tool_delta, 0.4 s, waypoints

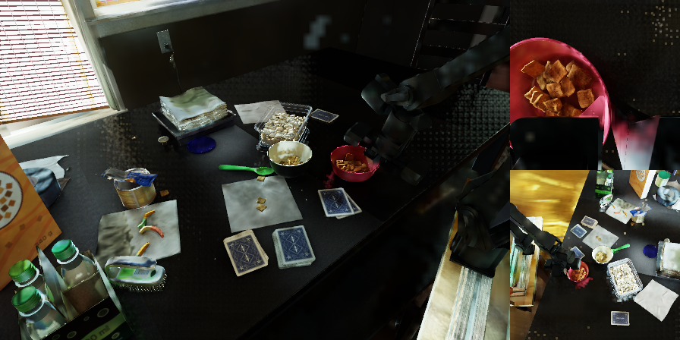R 268 465 576, -5 95 29, 69 25 -68, 3. Camera 503, -3 61 79, 100 6 0

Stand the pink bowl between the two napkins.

R503478441501498494500
